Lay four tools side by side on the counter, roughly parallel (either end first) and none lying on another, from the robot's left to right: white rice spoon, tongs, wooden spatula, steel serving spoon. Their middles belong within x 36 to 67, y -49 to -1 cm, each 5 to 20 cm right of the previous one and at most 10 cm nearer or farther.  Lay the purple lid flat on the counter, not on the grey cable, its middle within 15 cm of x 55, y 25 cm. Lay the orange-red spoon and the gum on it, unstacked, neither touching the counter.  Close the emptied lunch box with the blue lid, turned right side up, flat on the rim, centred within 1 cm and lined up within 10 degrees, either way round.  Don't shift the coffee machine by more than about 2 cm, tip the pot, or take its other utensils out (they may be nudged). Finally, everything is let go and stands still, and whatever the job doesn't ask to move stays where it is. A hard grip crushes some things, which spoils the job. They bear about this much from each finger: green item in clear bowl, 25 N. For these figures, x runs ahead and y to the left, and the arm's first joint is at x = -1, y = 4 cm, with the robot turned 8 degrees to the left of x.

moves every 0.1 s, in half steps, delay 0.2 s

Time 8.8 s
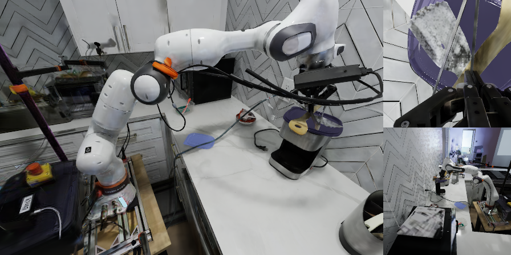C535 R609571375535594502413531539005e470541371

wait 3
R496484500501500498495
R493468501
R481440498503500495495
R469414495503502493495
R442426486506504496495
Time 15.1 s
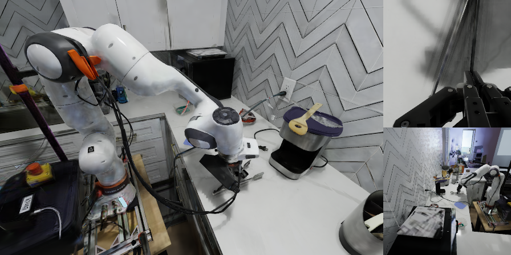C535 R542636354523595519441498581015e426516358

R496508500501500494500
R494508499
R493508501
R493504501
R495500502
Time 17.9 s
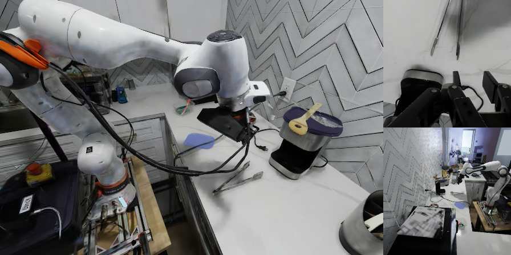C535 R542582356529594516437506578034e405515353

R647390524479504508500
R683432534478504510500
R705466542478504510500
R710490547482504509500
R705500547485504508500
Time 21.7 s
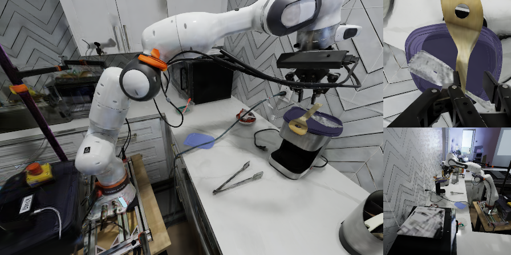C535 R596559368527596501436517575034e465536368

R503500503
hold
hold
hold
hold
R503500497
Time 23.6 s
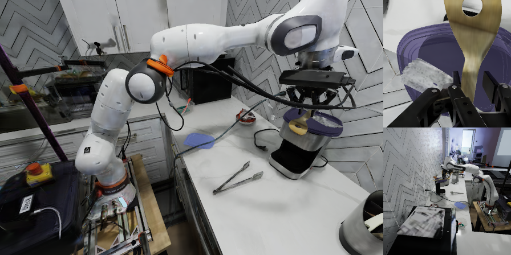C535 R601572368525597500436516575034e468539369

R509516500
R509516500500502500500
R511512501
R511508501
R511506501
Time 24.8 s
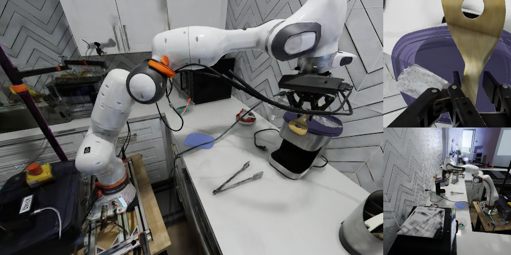C535 R601575368524597500437515576034e468539369

R503496499
R503494499
R503496499
hold
hold
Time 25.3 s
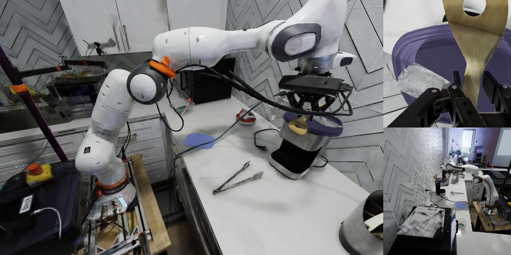C535 R602575369525597500437516576034e469540369

hold
hold
hold
R496500500
R495500502
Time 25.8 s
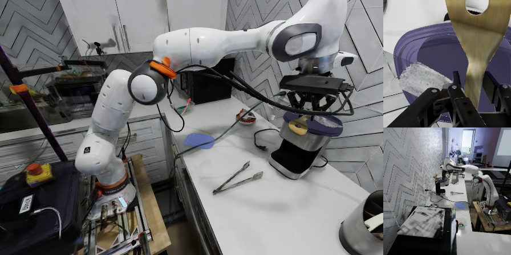C535 R602575368525597500437516576034e469540369

R495500502
R495500502
R495500502
R495500502
R497498503
R497498501
R497498501502498501465
R499498502500498500466
R499500502500498500469
R500500500500498500478
R500500500500498500479
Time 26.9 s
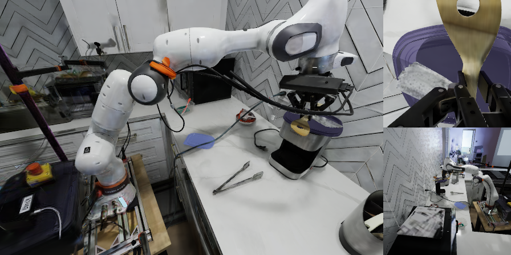C535 R602575368524597500437516576021e469540369

R500500500500498500479
R500500500500498500479
hold
hold
hold
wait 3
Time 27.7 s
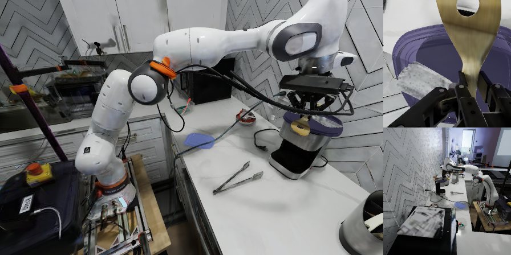C535 R602575368524597500436516575021e469540369

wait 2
R496482498
R494466499501500498490
R483438494500502496490
R474416490501502494490
R454428472501504494490
R436448453
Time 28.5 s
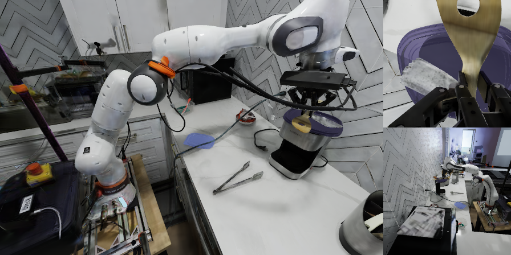C535 R601569368526597501436516575021e467538368

R421474437
R434494447
R432506446497504501490
R429512443496506500490
R422514435496506498490
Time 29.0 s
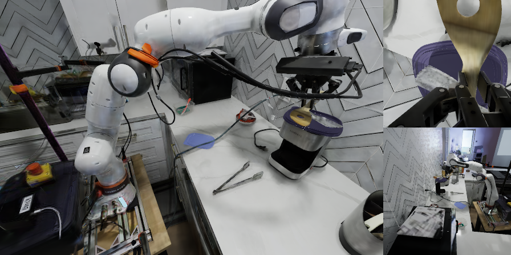C535 R591560360527596502438515577021e458530366

R434512447496504498490
R428510447
R425510443496504498490
R419510436495504497490
R434510447495504496490
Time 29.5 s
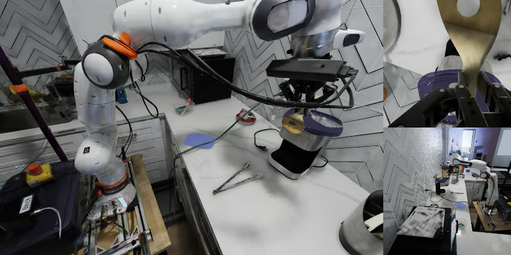C535 R580560350525597501440515578021e447523363

R432512446497504497490
R429516445497504497490
R424520436497504497490
R439518447495504496490
R439528447495504496490
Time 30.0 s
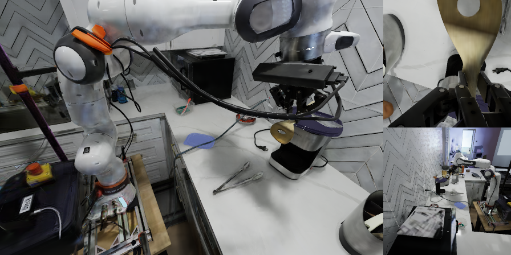C535 R570561341524597501442514580021e437519360

R439538445495504496490
R433548440495506496490
R446542451497504497490
R450554457497504497490
R454566461496504494490
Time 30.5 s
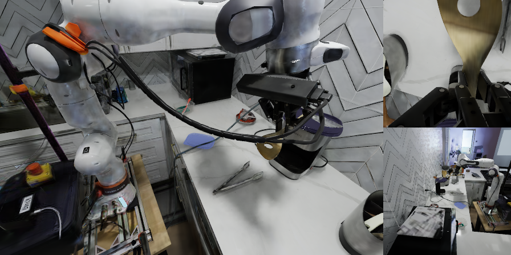C535 R558566331523597500444514582021e426516358

R455580459495506496490
R464566468495504496490
R470572475495504496490
R477578478496504494490
R479590479496506494490
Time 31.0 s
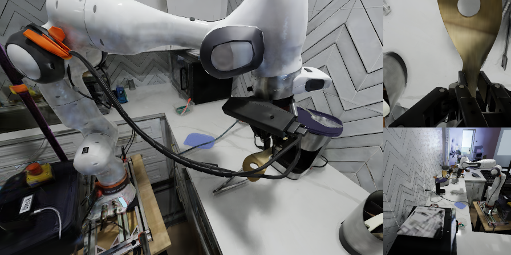C535 R551577326523597499446513583021e420515356

R482574481495506496490
R485576484495506496490
R488578488495506496490
R490588489495506496490
R492572488495506496490
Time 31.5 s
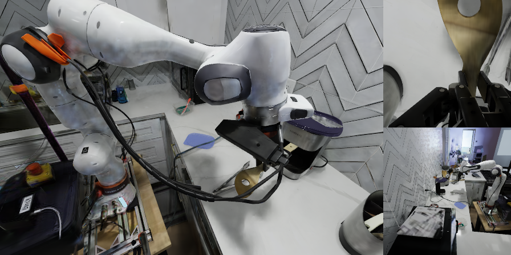C535 R549592324522597499447513584021e418515355

R493576486495508496490
R499582484495508496490
R499594484495510496490
R500578485495510496490
R501582487497510497490
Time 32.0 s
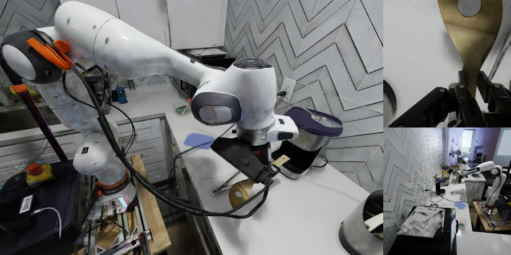C535 R547606324522597498448513585021e419515356

R503584488498508495490
R503586488498508495490
R504592491498508495490
R504586491498506495490
R506576492498504495490
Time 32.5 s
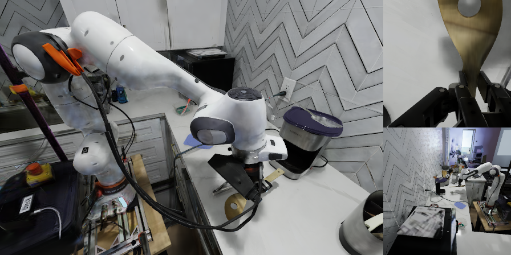C535 R546621323522598497451514586021e424516356

R508564493
R509552491
R508542493
R508534493
R507522494
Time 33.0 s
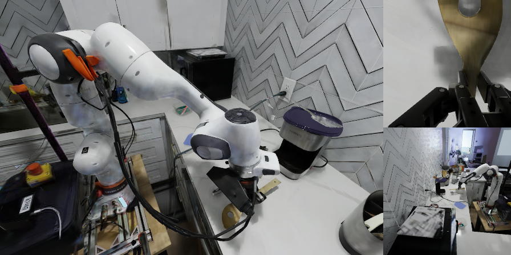C535 R546633323522598497452514587021e430517357

R507518494
R507518494
R507522494
R507520494
R506518496
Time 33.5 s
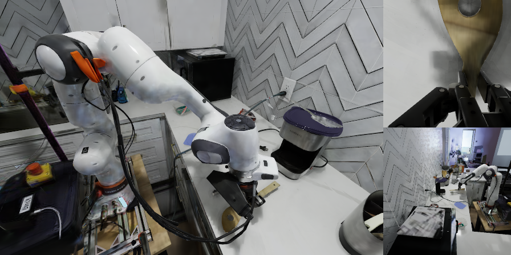C535 R546636323522598497452514587021e433518358

R506518496
R506514496498500495514
R506510496498500495509
R504506495498500495509
R505504494498500495500
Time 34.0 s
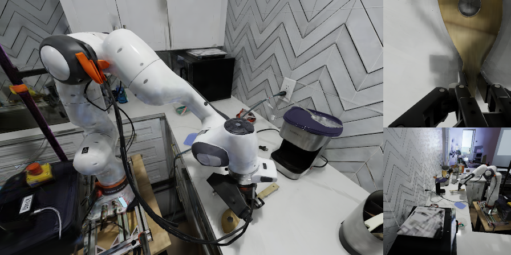C535 R546639323522598497452513587027e435518358

R505504494498502495500
R505504494498502495500
R503506495
R501506498
hold
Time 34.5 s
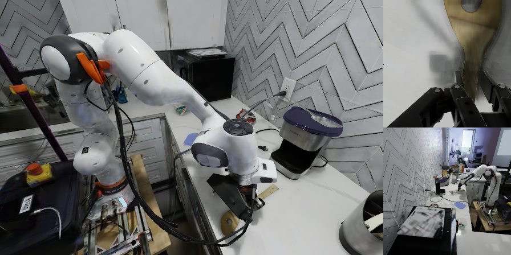C535 R547639322523597496453515587029e435518358

hold
hold
hold
hold
hold
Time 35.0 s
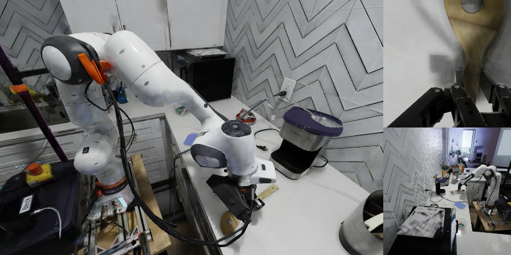C535 R547640322524597496453515587029e434518358

hold
R496482500
R493466501
R486426502500504500500
R478390505502508501500
R481346507511528501500
R488316508518546499500
R495298502522560499500
R499296497524568500500
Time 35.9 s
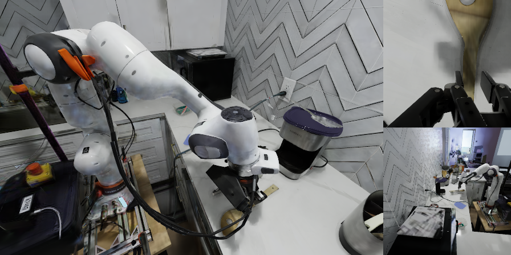C535 R547623324526597498462512592029e425516356

R503300497526574501500
R509306500525576503500
R527318517527582504500
R545328532529588505500
R573356560531590504500
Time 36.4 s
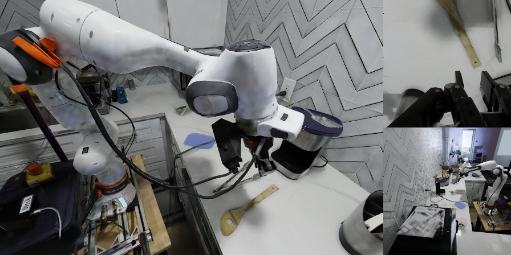C535 R550586325530595504505495600029e415515355

R595382580531592504500
R617424599531590505500
R634456611530586507500
R642480617530582507500
R646490618528580506500
